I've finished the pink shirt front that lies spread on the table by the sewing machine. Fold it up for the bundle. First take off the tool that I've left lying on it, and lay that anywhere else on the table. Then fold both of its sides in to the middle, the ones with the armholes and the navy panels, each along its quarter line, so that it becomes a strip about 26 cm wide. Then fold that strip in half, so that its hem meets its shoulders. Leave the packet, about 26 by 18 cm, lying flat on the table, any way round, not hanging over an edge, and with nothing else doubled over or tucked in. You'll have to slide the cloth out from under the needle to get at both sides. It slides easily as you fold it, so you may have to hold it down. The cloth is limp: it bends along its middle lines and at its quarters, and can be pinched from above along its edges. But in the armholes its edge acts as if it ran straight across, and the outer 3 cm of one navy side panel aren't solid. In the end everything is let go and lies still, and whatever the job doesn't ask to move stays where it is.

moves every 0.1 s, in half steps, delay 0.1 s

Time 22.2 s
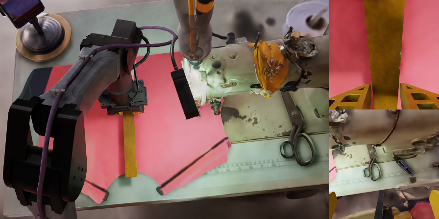C565 R570646318502590544600500495093 L461707344497600500600503504025

L465450546502558520500
L463466550500560522500
L462468553502560522500
L462462559506562519500
L467460562508562519500
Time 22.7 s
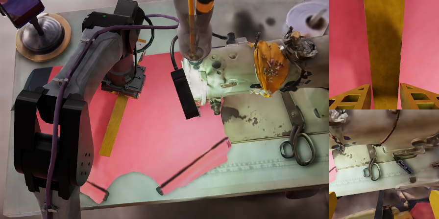C565 R570646318502590544600500495093 L459705354489599504595512470025

L471462566510562519500
L477464567510560519500
L481466568512560519500
L486466574514560519500
L493466579516562516500
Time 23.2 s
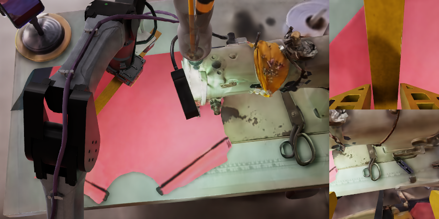C565 R570646318502590544600500495093 L457705365484598511578520440025

L498464587520562516500
L502466588524562513500
L506464590525562511500
L512464591525562511500
L517462595527560509500
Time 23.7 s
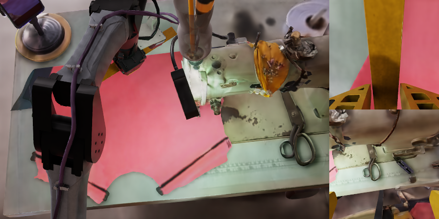C565 R570646318502590544600500495093 L459707376484596522551527418025

L519468595529558509500
L520474590527556507500
L519486580525546505500
L518490572522534502500
L515490561520526500500
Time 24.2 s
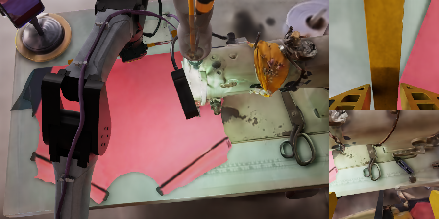C565 R570646318502590544600500495093 L461711386487594531527534410025

L514482555520520496500
L514470549520514496500
L511472541518510496500
L508474535516508496500
L508480531513506494500
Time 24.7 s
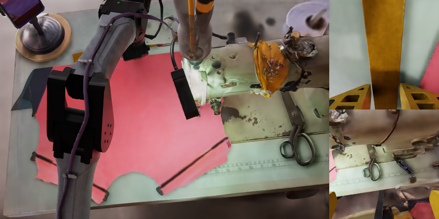C565 R570646318502590544600500495093 L462715390489593536520537409025

L505486528511506495500
L505488524511506495500
L504492522509506495500
L504498518508504495500
L503498512506504495514
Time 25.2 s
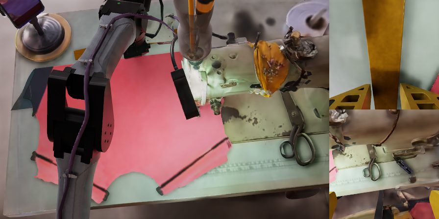C565 R570646318502590544600500495093 L463715393490592539519540410025

L501498510504504496513
L503500506502504496508
L504504498500506496500
L504504498500504496500
L504504498498504496500
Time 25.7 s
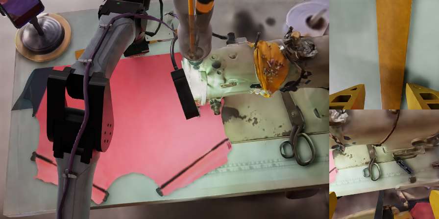C565 R570646318502590544600500495093 L463714394490590542519543412037

L504504498
L504504496
L504504496
L502502496
L504504496
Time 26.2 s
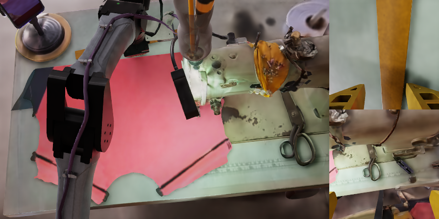C565 R570646318502590544600500495093 L463714394490590542518543412037

L504504496
L502504496
L502504496
L504504496
L504504496
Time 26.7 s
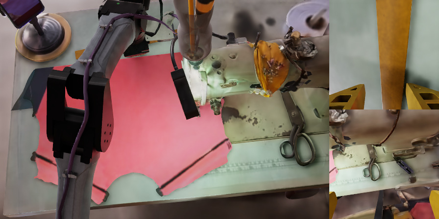C565 R570646318502590544600500495093 L463714394490590542518543412037

L502504496
L502504496
L502504496
L504502496
L502502496
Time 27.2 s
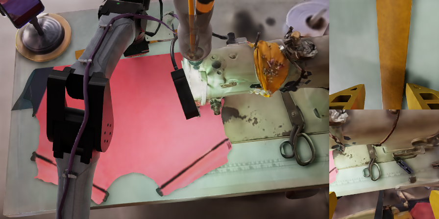C565 R570646318502590544600500495093 L463714394490590542518543411037

L504504496
L504504496
L502502496
L502504496
L502474496
L504444496
L485436475499484490500
